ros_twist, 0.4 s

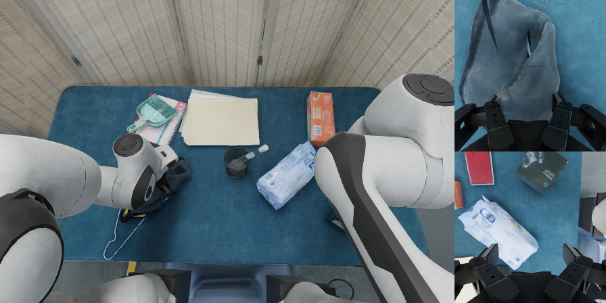R 322 -256 292, -4 1 -100, -100 3 4, 85. L 355 243 33, -1 0 -100, -72 -69 0, 54. Camera 119 -10 873, 41 3 -91, 5 -100 -2

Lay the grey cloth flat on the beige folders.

right_twist: {linear: {x: 0.000, y: 0.000, z: 0.000}, angular: {x: 0.00, y: 0.00, z: 0.00}}
right_gripper: {position: 0.085}
left_twist: {linear: {x: 0.001, y: 0.000, z: 0.118}, angular: {x: 0.00, y: 0.00, z: 0.00}}
left_gripper: {position: 0.046}
